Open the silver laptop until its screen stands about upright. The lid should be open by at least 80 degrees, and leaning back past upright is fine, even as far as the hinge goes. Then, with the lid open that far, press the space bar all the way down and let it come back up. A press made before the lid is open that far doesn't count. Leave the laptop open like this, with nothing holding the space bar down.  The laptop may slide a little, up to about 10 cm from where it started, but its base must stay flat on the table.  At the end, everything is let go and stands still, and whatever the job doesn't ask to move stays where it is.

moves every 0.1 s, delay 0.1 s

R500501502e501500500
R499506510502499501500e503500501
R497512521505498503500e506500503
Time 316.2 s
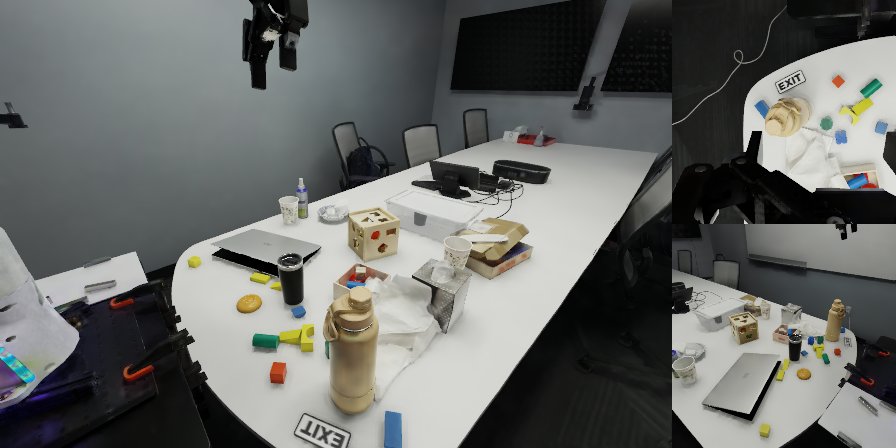C526 R478504365499594466437526573088e375437330

R494520537509498505500e510500505
R491528552512497507500e514500507
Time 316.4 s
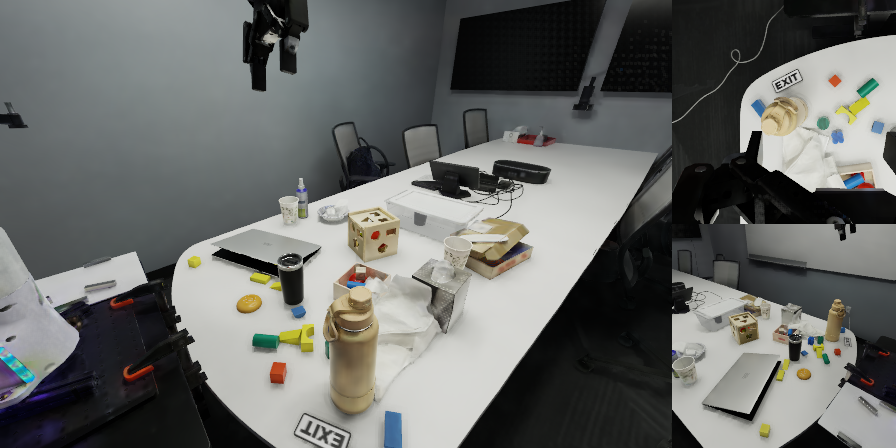C526 R477507371497595470436521574088e376437330

R487535565515497508500e517501510
R483539575517497510500e520501512
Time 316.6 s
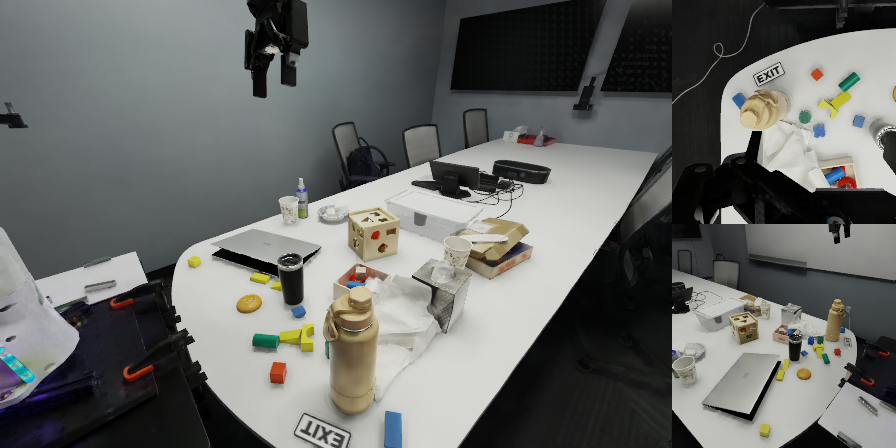C526 R476510378494597475434515574088e378437332

R478542583519498511500e522502515
R473544590520499513500e524503518
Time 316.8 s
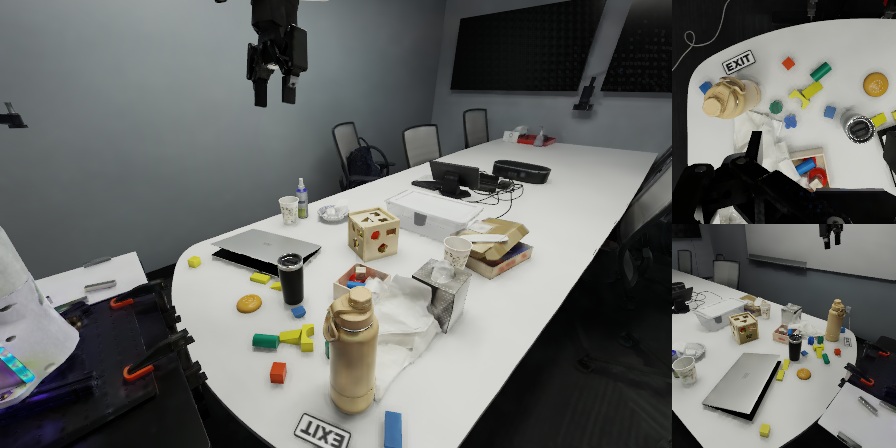C526 R471518393488598486432502573088e382437334

R468544596521501514500e525504522
R464545600521503515500e525506526
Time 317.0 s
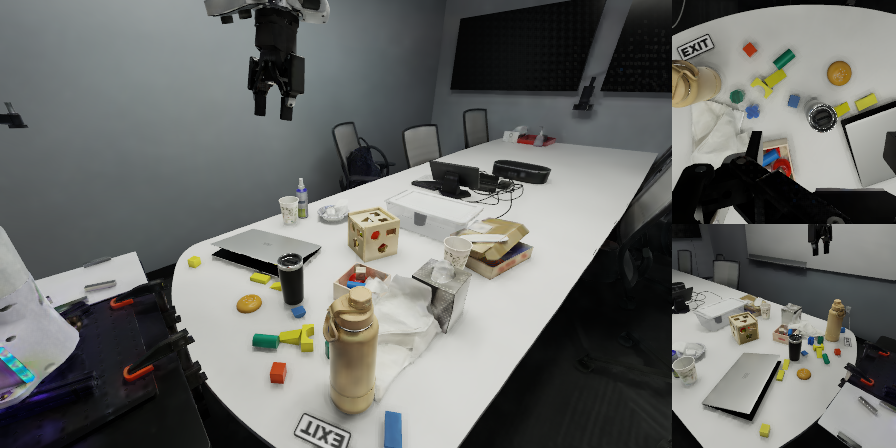C526 R466525408480598496432489573088e385438337

R461544601521506515500e524507530
R458544601520508516500e522509533
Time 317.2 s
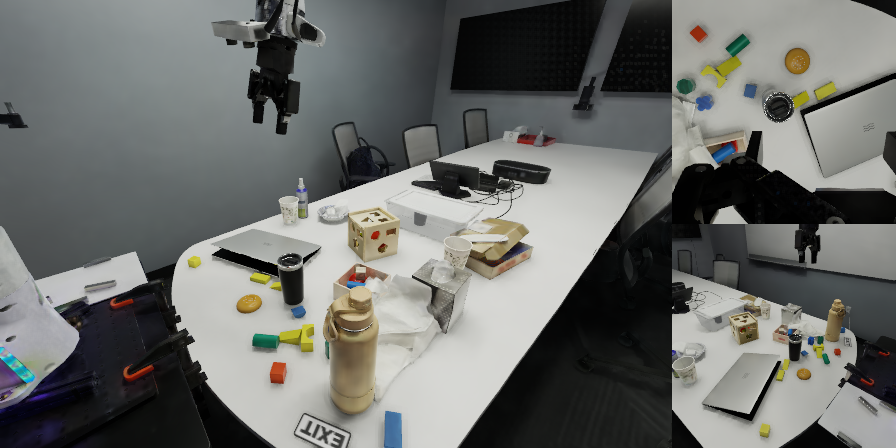C526 R459531423472596508435476572088e388439342

R455544599519511516500e520510536
R454545597517513516500e517512540
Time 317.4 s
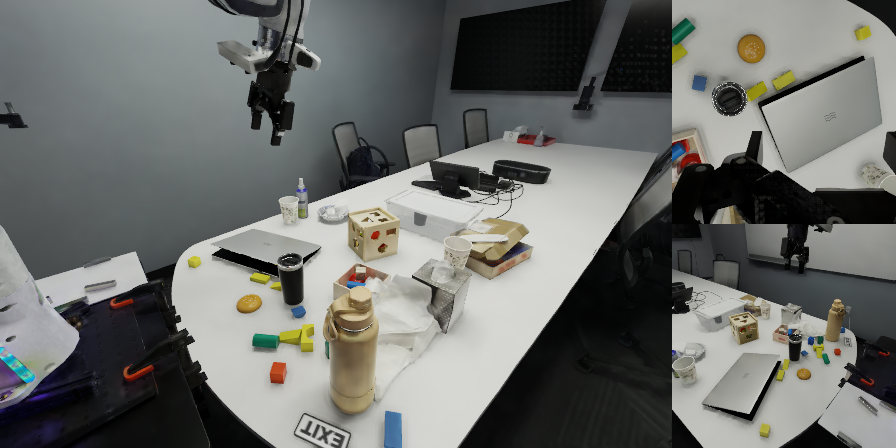C526 R452538438465592519441463572088e391440347

R455546592515516516500e513514543
R457549586512519515500e509516546
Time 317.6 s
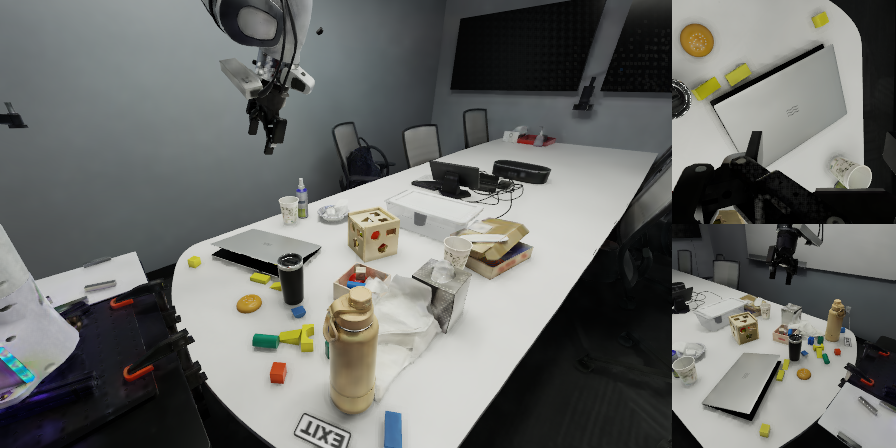C526 R446543449460588526448454572088e393442352

R461552578509521514500e505518548
R465555569507523513500e501519548
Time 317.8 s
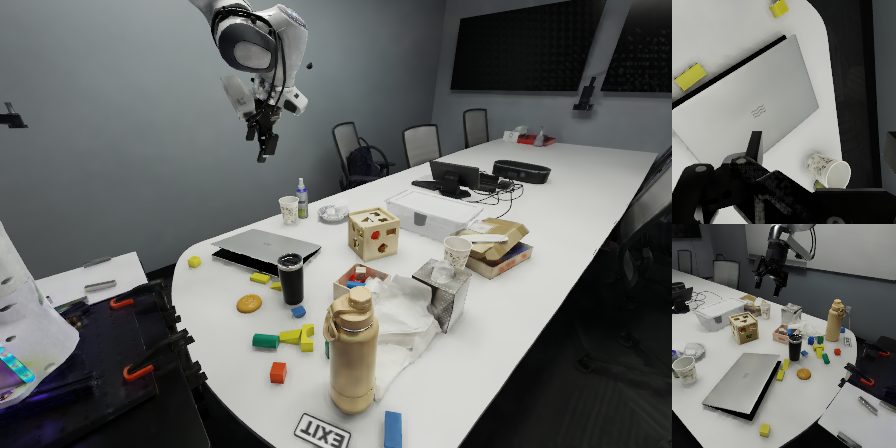C526 R439551462456582536459446574088e394444358

R469558559504525511500e496521548
R473562549501526509500e491522547
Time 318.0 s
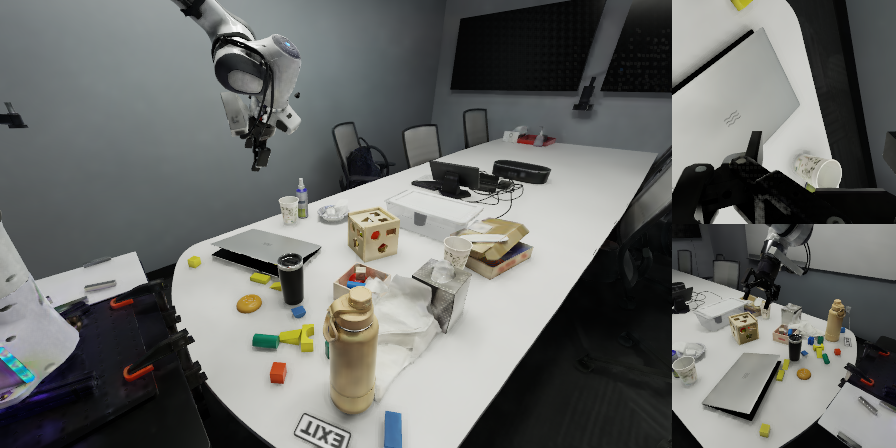C526 R431561473455577545475441577088e394448367

R477564538499527507500e487523546
R481566528497527505500e482524545
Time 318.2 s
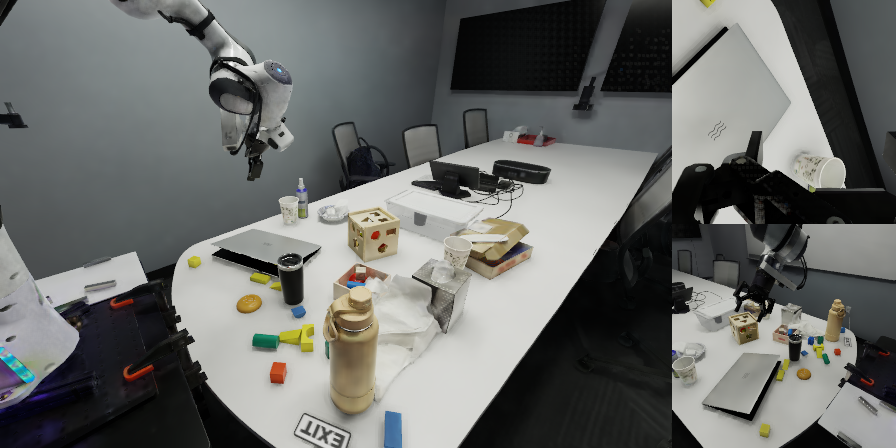C526 R427571479458576551488440579088e392451374

R485567518495527503500e479524542
R489566508493527501500e476525540
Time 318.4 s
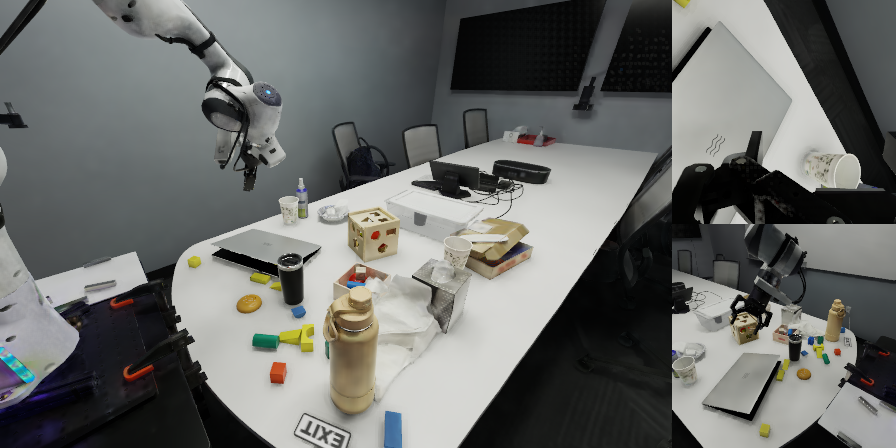C526 R425579482462576553497442581088e390454378

R492565499492526500500e473525537
R495561492492525498500e471525533
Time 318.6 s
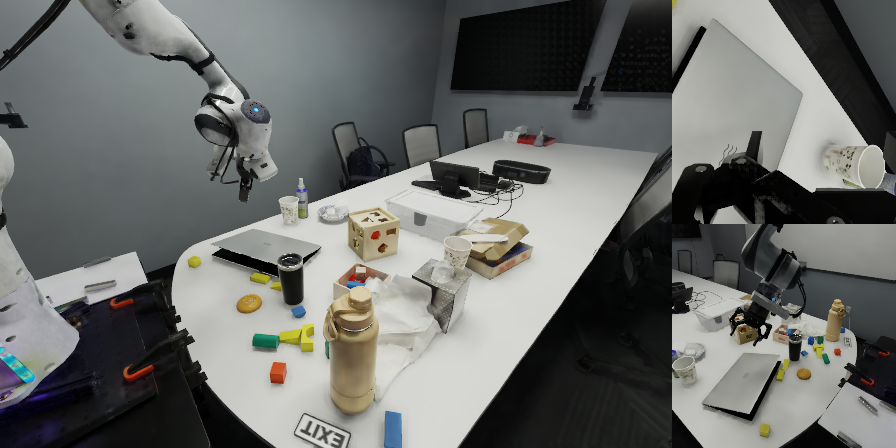C526 R422591482470578555511445583088e386458385

R497557486491524497500e470524530
R500552481491523495500e470523526
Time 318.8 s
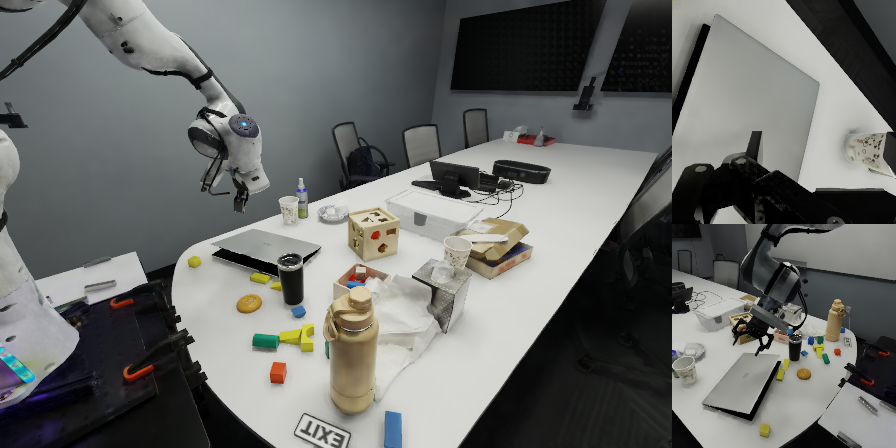C526 R421600480478581555520449584088e382462390

R501546478491521495500e470521522
R502539476492520494500e471520519
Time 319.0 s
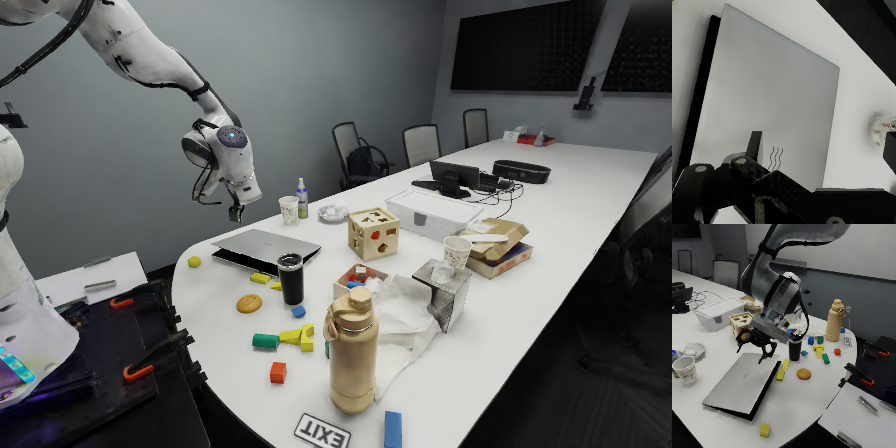C526 R420607476485584553527452583088e378465393

R503533476493517495500e473517515
R504526477494515495500e476515512
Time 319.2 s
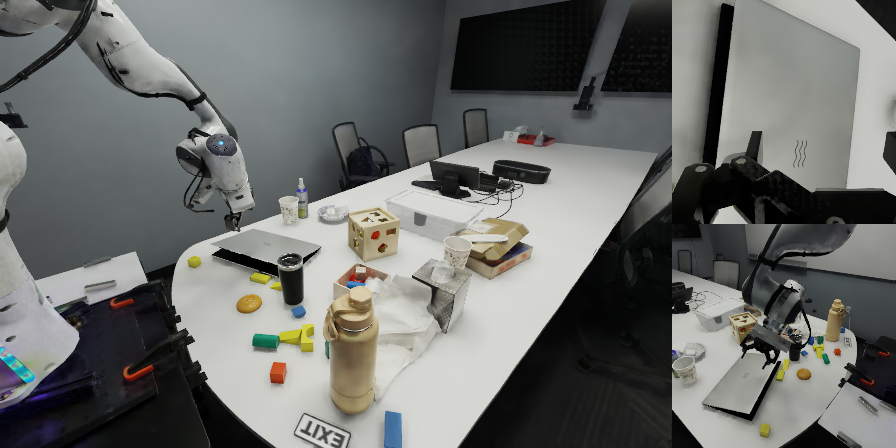C526 R420612474490585551532454583088e375467395

R505520480495513495500e480512509
R505514484496510496500e484509506
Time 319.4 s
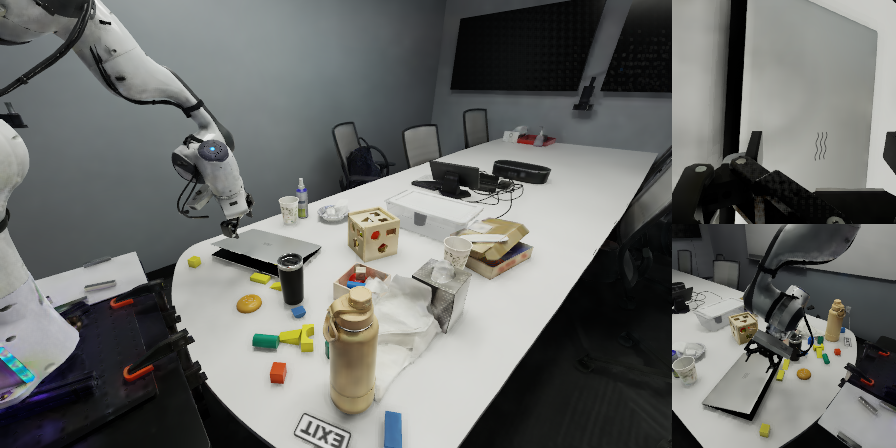C526 R420616470496587549537456582088e372469397

R504508489497507497500e488506504
R504503493498505498500e491503502
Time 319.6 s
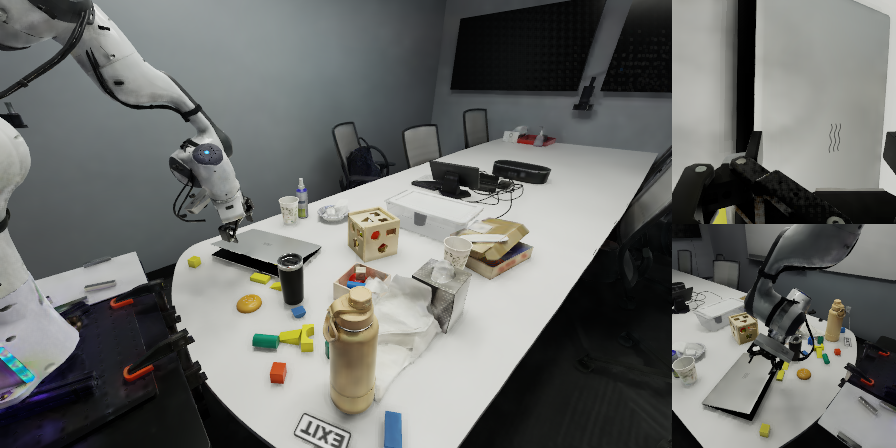C526 R421618468498588548538457582088e371470398

R503499496499504498500
R503498498500503499500
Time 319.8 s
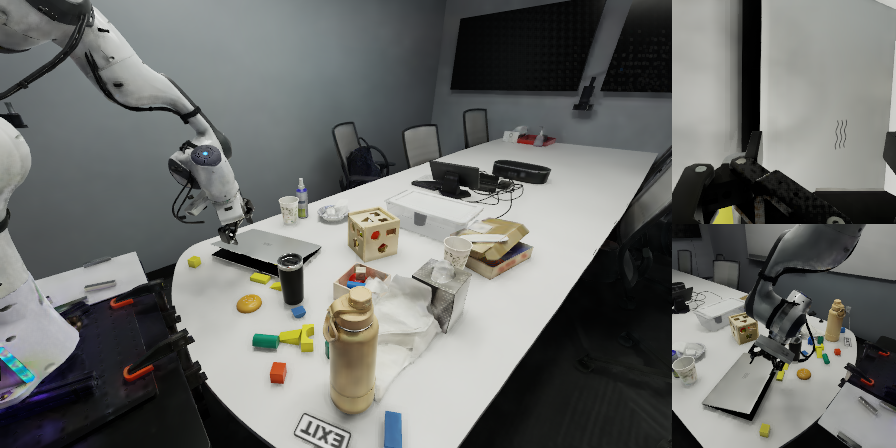C526 R421618468498588547539457582088e370471398

R502498499500503499500
R501498498
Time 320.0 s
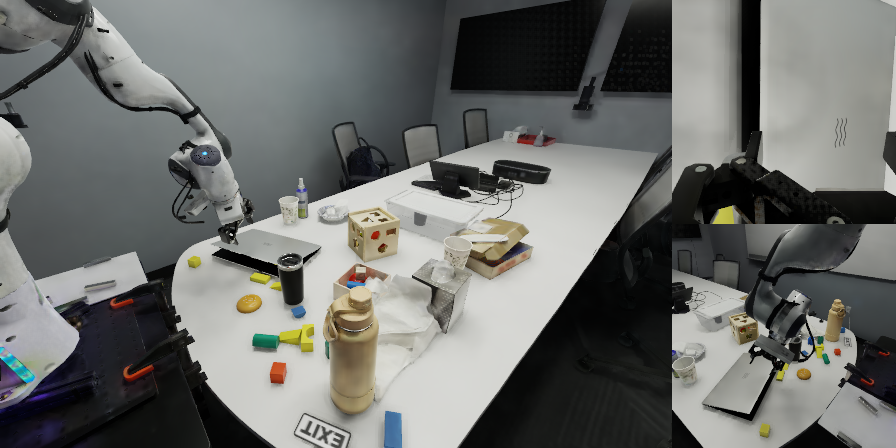C526 R421618468499588547539457581088e370471398

R500499498
R499499498
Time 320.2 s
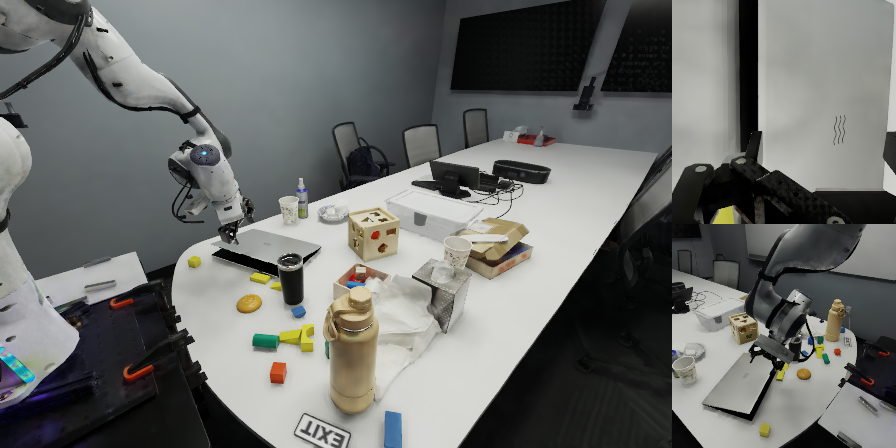C526 R421617468500588547540457581088e369471398

hold
hold
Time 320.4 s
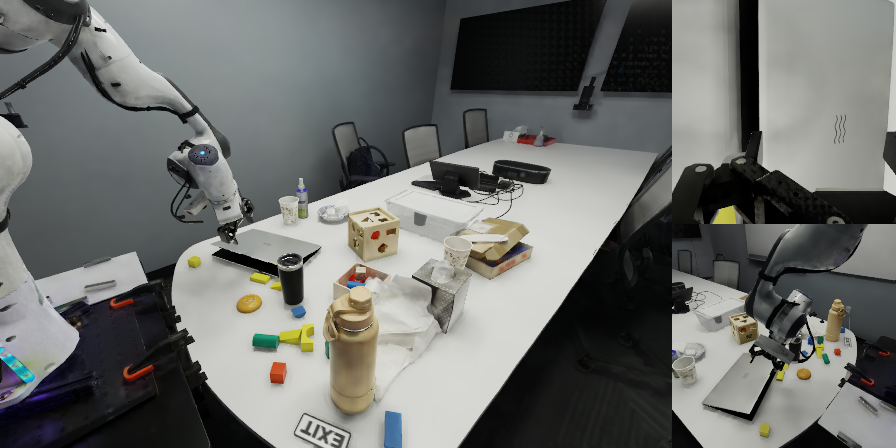C526 R421617468500588547540457581088e369471398

hold
hold
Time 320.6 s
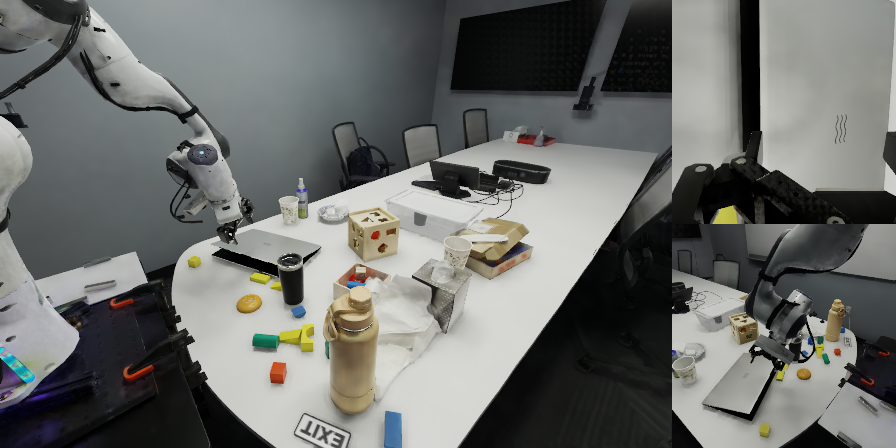C526 R421617467501588547540457581088e369471398

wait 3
R498509500
R496517499
R496528501
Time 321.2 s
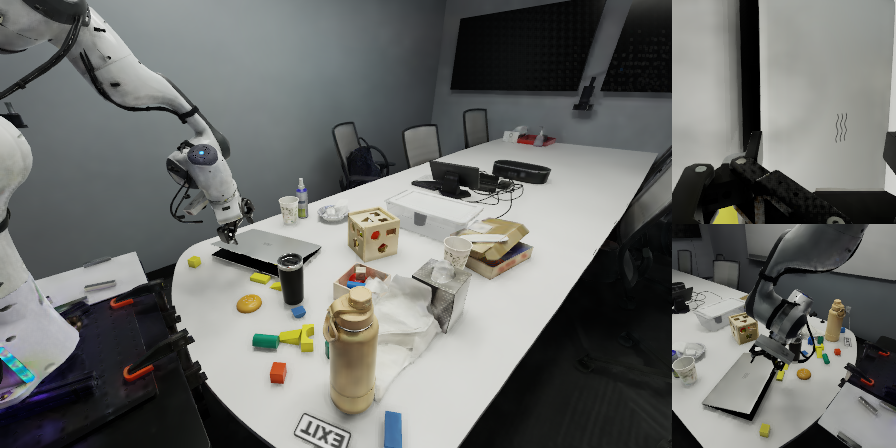C526 R421619466501588547542457580088e368472398

R496536504
R499541511501497500500
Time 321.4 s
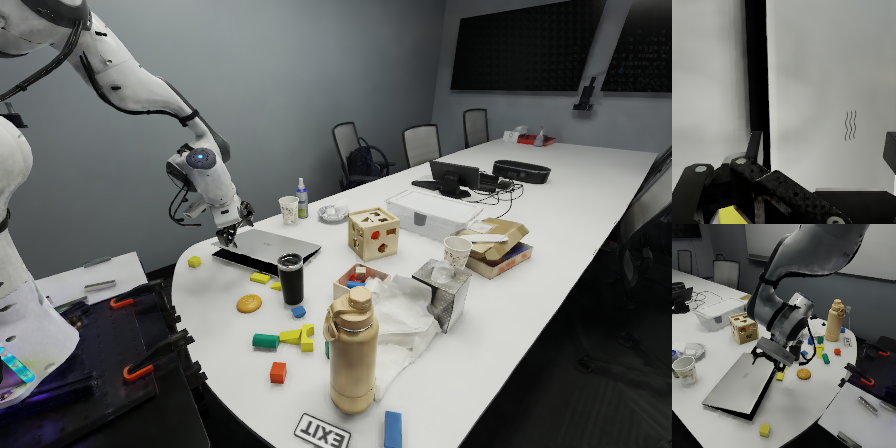C526 R421623466501589546543458580088e368475400

R502542516501496499500
R505539520501496499500
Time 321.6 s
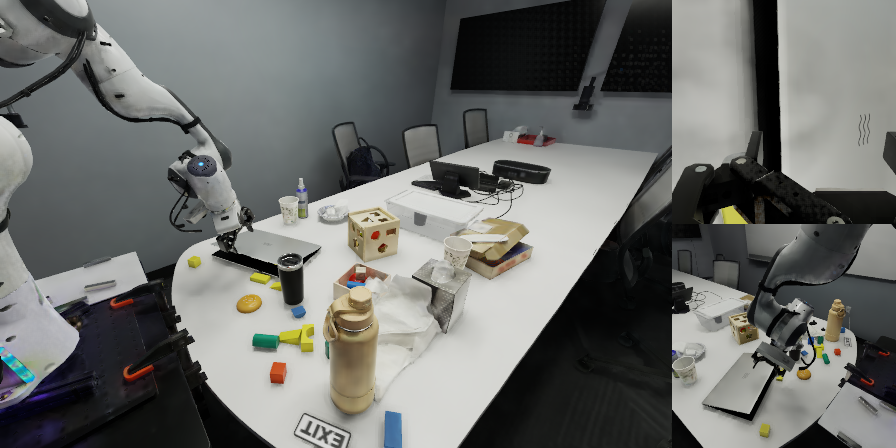C526 R421629467502589546543458580088e367479403

R506535522502496500500
R507528522502497500500
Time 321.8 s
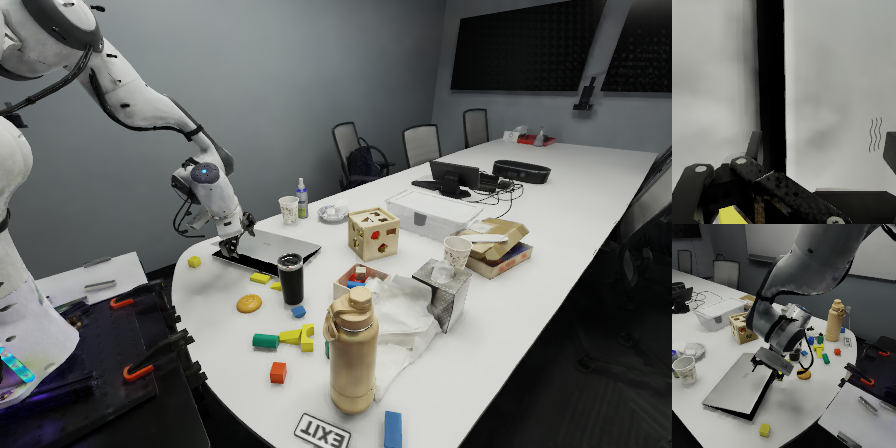C526 R421632468502589546541458581088e366483405

R508522522502498501500
R507515521502498501500
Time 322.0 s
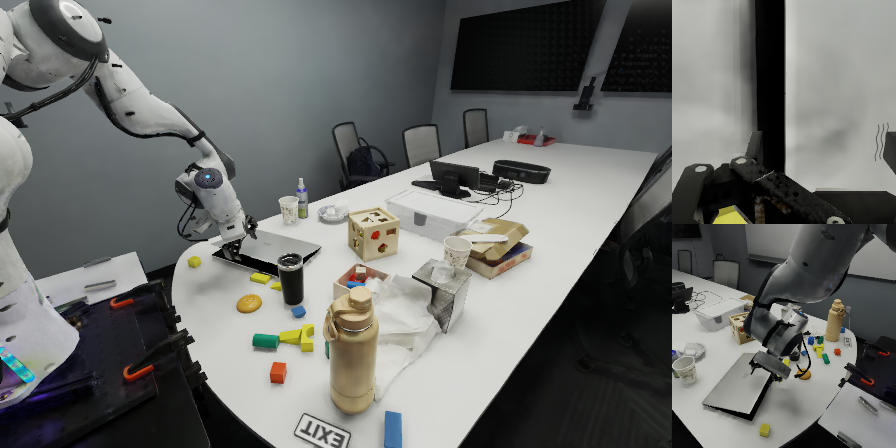C526 R423636470502589546540457581088e367487407

R506510520502499502500
R504503515502499502500
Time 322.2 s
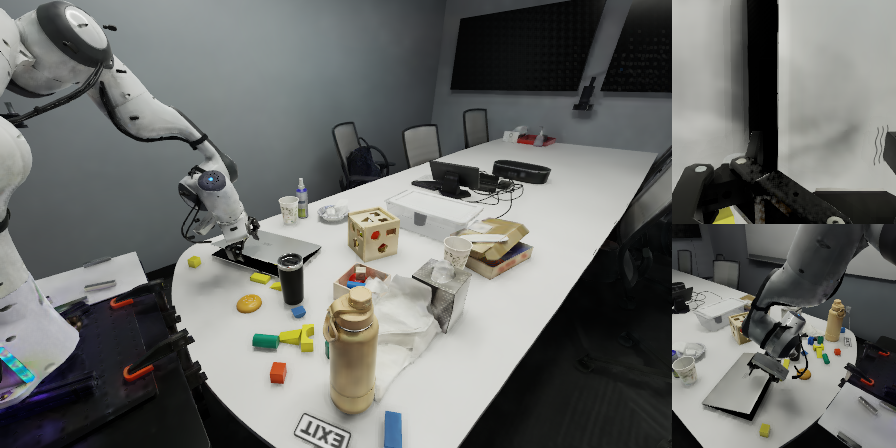C526 R423636472503589546540457581088e367488407

R502497511
R501488509
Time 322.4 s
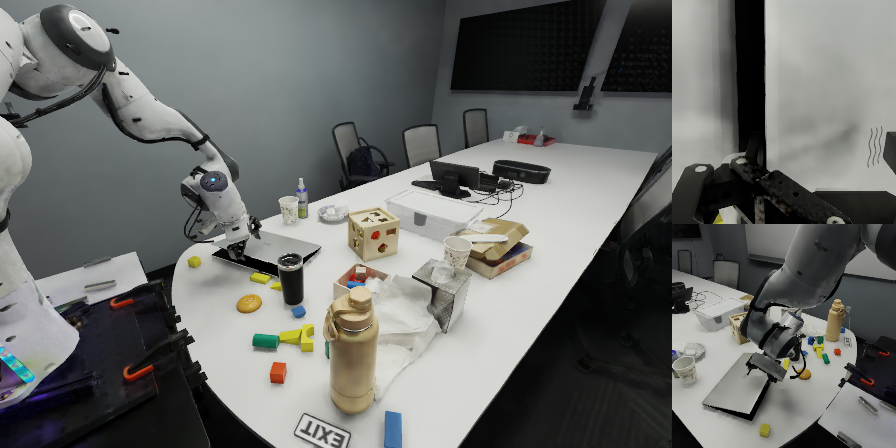C526 R424636474503588547540456580088e367489407

R501480509
R503466512
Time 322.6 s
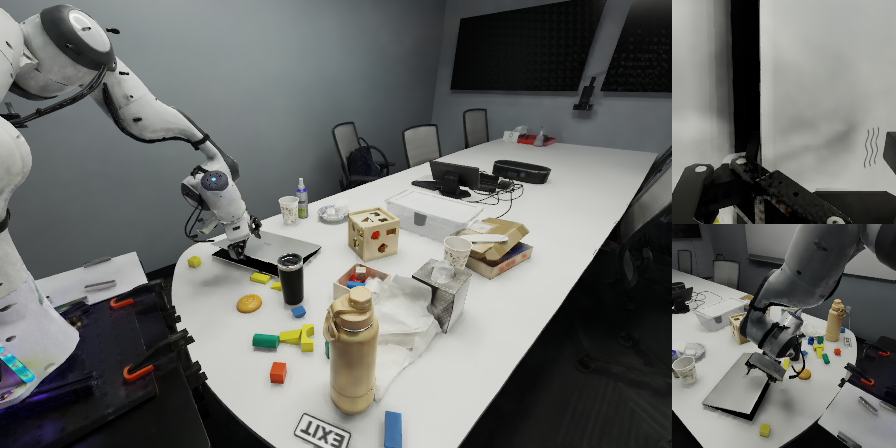C526 R424636474502589546540457581088e367489407

R505453516
R509438524
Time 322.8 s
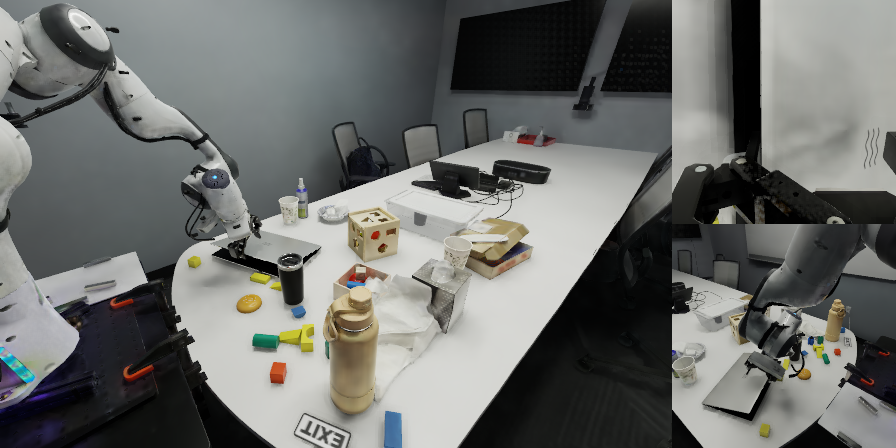C526 R424634474502589545540458582088e368487407

R513427531503500502500
R518421540504500502500
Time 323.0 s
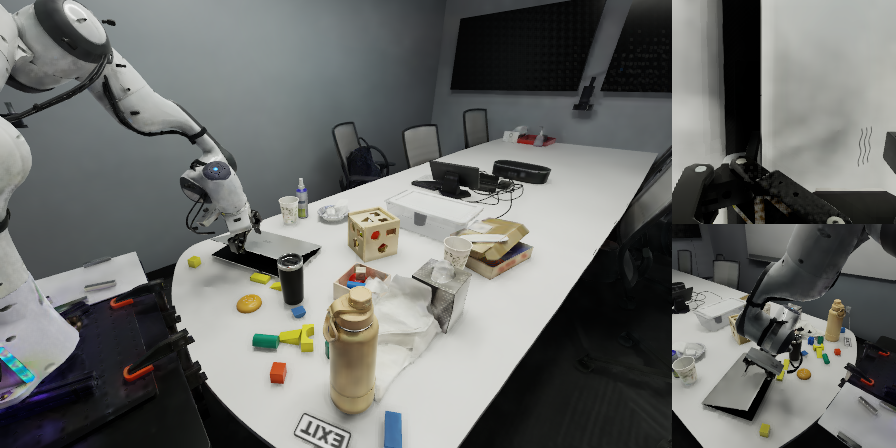C526 R425626477502590543540460583088e368482404

R516436536505500502500
R518437542506500502500
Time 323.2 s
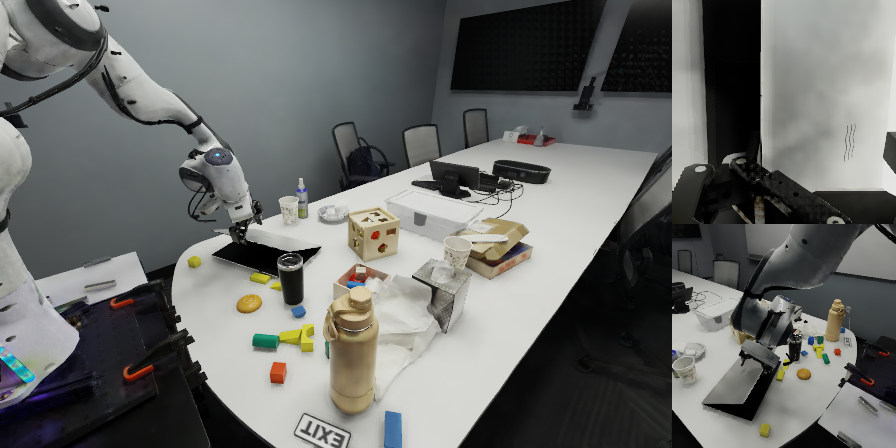C526 R427618481501590544540459582088e370478402

R522441547505500501500
R525442554504499501500
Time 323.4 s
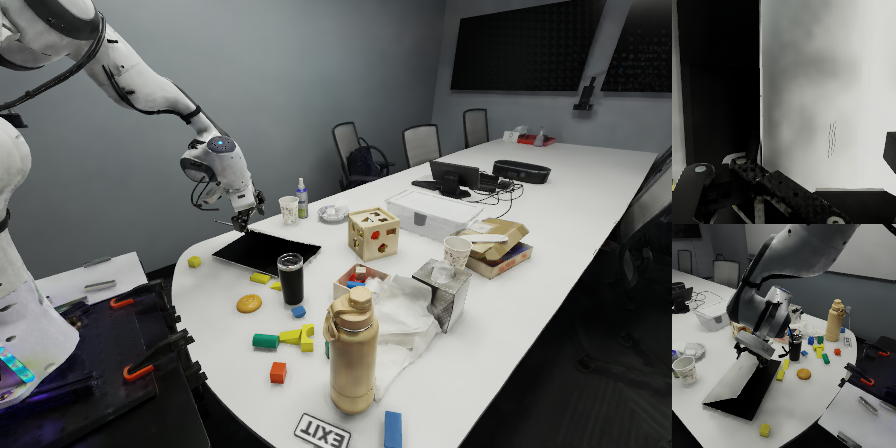C526 R429611485502590545540459582088e370475401

R526447557504499501500
R526454557503499502500
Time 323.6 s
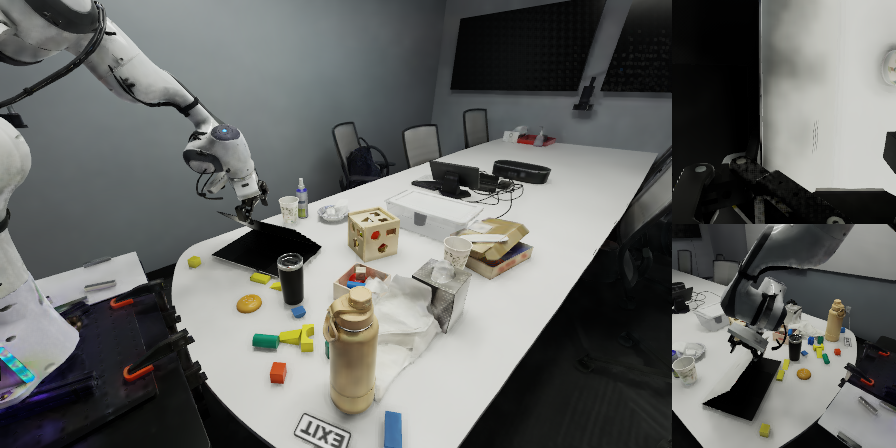C526 R432605490502589545540458581088e371474400

R523464550503499502500
R522473549
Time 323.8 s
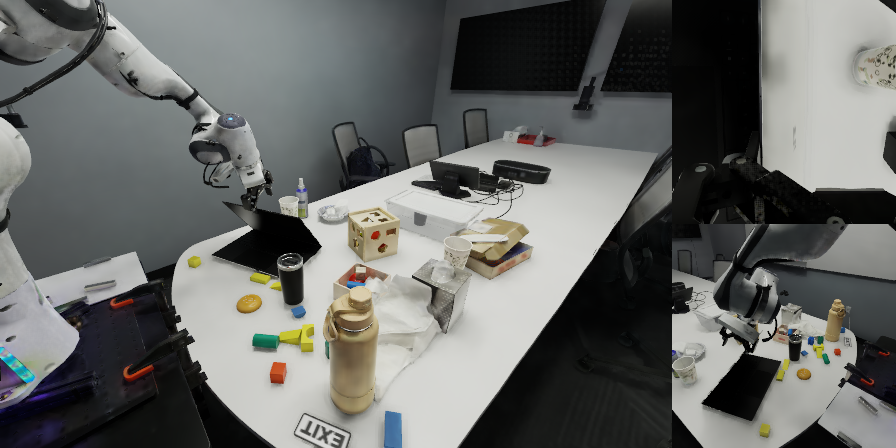C526 R435599497502588547541457580088e372474400

R523480549
R522484548
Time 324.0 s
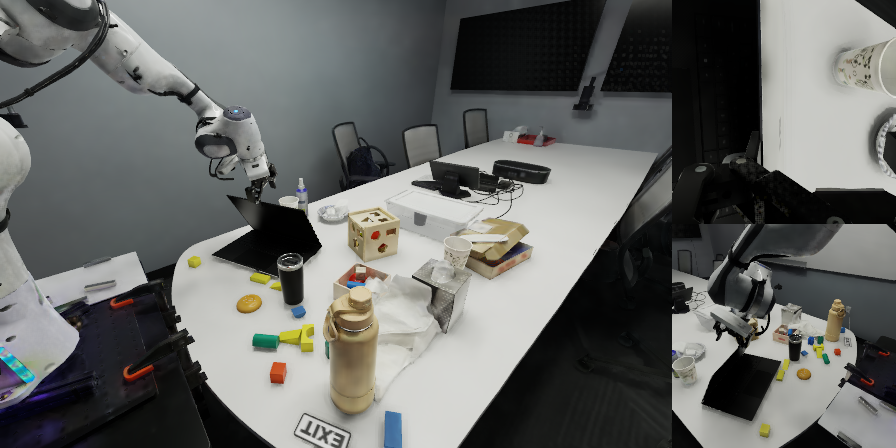C526 R438595503502588547541456580088e373476401

R524488551
R525492552
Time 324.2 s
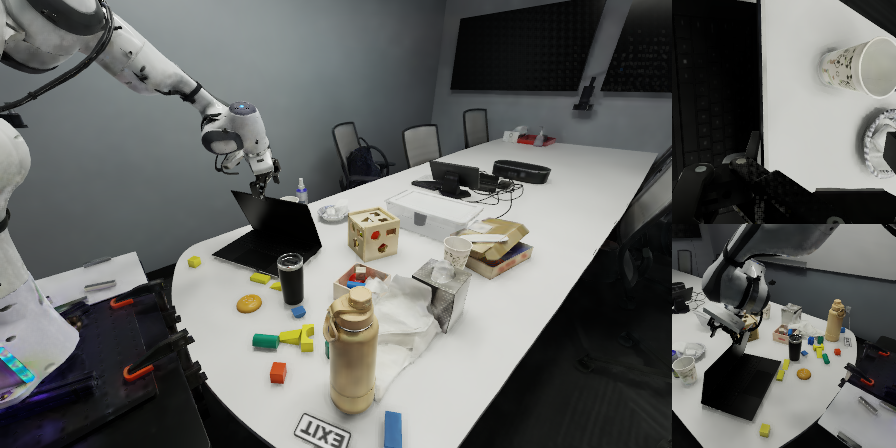C526 R441593509502588548541456580088e374479403

R523495549
R522499545
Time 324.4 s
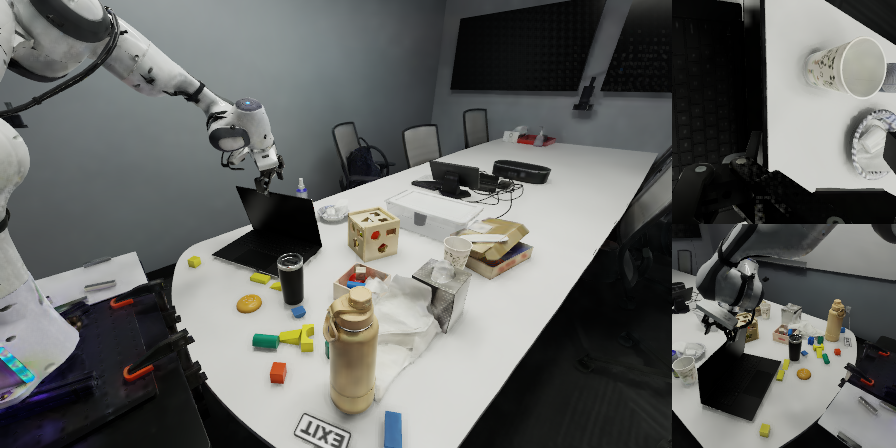C526 R443592513502588548541456580088e375482405

R519503540
R517505535
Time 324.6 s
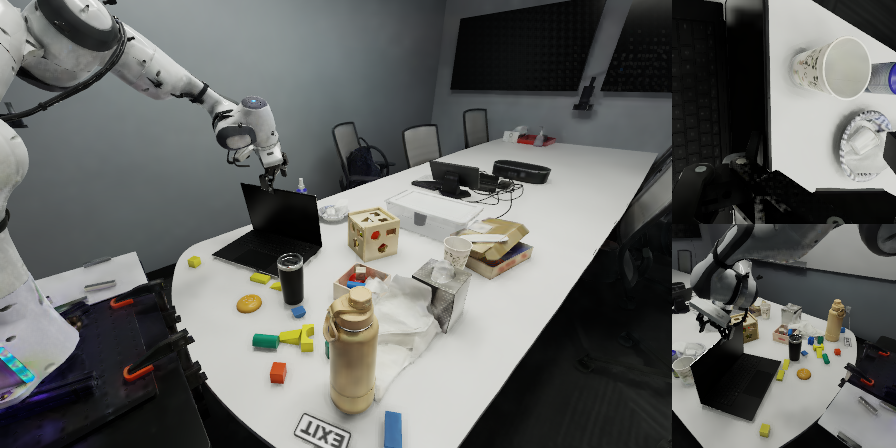C526 R446591519502587548541455579088e377487407

R514506529
R511506522
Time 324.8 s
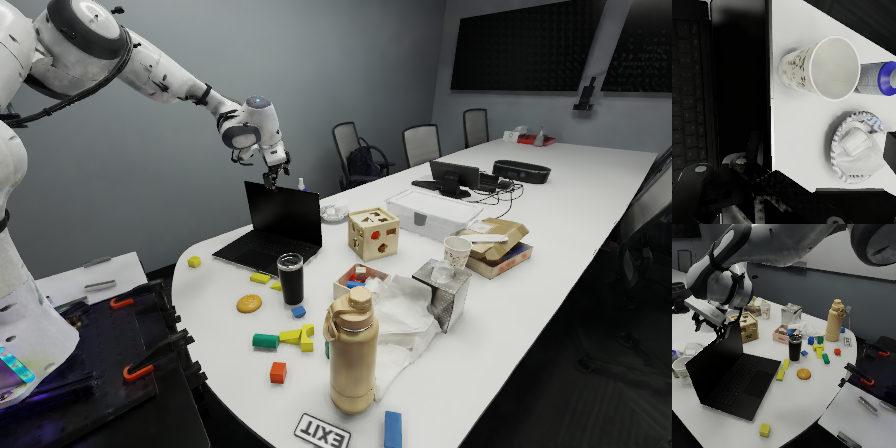C526 R448591523502587549541455579088e378490408

R509506518498498501500
R508506516498498501500
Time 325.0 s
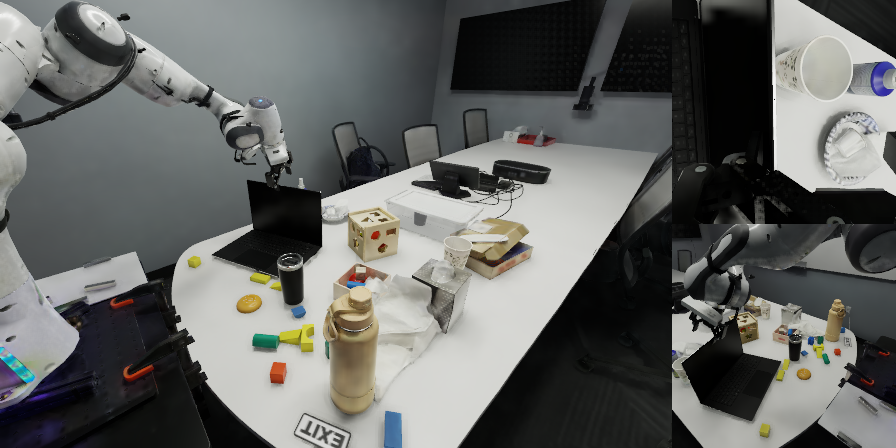C526 R449591525502587549541455579088e379492409

R508507515498498501500
R508507514498498502500
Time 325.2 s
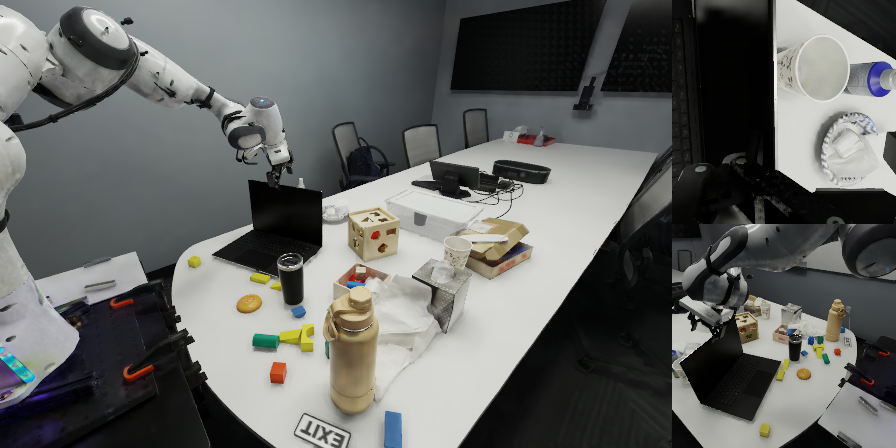C526 R449592526502587549541455579088e380494409

R508507514498498502500
R507507512498498502500
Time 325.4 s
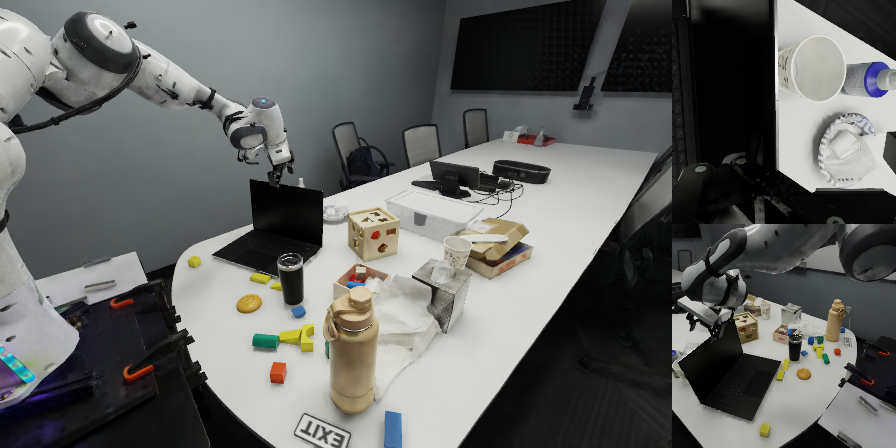C526 R450592528502587549541455579088e381495409

R506506510498498501500
R505506507
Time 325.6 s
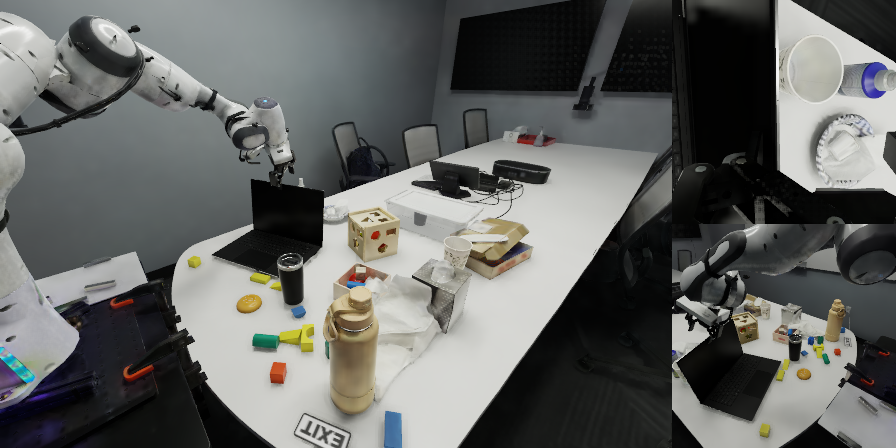C526 R450592529502587549541455579088e382496410

R504505504
R503505503498499502500
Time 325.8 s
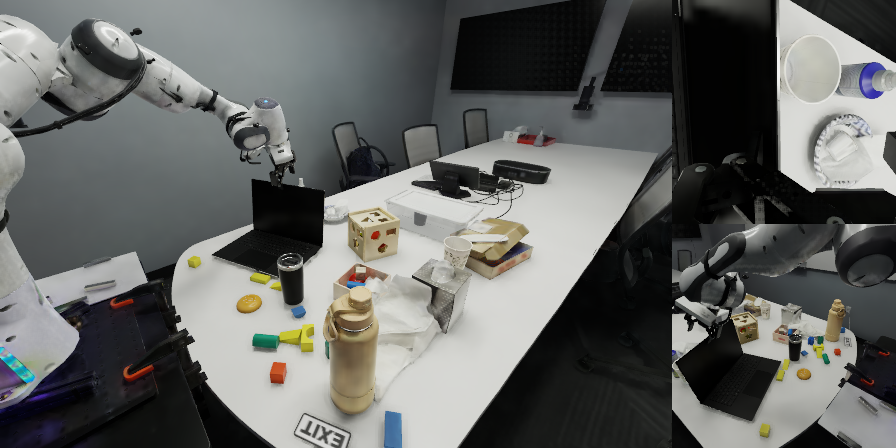C526 R451592530502587549541455579088e382497410

R503505502498499502500
R503504501
